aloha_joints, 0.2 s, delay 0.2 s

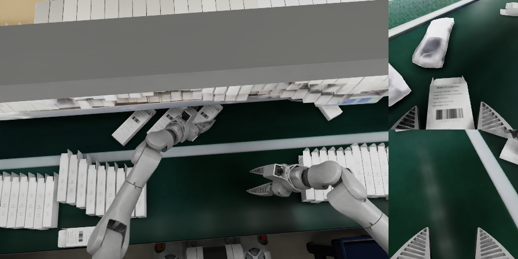R joints -82 -64 16 -143 19 -48 56, 314 -151 92, 16 55 -82, 96 -28 0, 60. L joints 34 25 29 -98 -15 46 -22, 611 -3 22, 54 -55 -63, -72 -70 0, 80. Camera 77 57 1313, 35 -1 -94, -7 -100 -2
[0.601, 0.439, 0.506, -1.718, -0.266, 0.811, -0.390, 0.67, -1.429, -1.110, 0.284, -2.489, 0.332, -0.842, 0.975, 0.50]

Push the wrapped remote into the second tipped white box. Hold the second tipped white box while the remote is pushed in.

[0.644, 0.515, 0.403, -1.970, -0.328, 1.013, -0.406, 0.68, -1.429, -1.110, 0.284, -2.489, 0.332, -0.842, 0.975, 0.51]
